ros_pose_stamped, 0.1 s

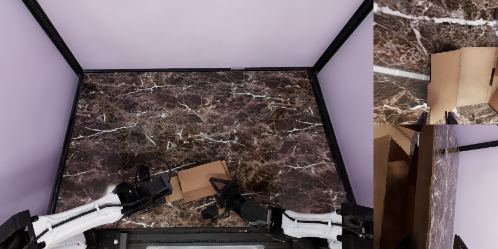R 180 -30 103, 65 69 -33, 37 9 92, 42. L 146 175 50, 18 -15 -97, 29 -94 20, 16. Camera 40 58 908, 42 0 -91, -1 -100 -1
right_pose: {position: {x: 0.1799, y: -0.0302, z: 0.1026}, orientation: {x: 0.378, y: 0.722, z: 0.558, w: 0.155}}
right_gripper: {position: 0.0417}
left_pose: {position: {x: 0.1456, y: 0.1745, z: 0.0504}, orientation: {x: 0.981, y: 0.154, z: 0.076, w: 0.091}}
left_gripper: {position: 0.0158}

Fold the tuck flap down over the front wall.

right_pose: {position: {x: 0.1801, y: -0.0307, z: 0.1012}, orientation: {x: 0.377, y: 0.725, z: 0.556, w: 0.154}}
left_pose: {position: {x: 0.1571, y: 0.1615, z: 0.0722}, orientation: {x: 0.973, y: 0.146, z: 0.101, w: 0.148}}
left_gripper: {position: 0.0148}
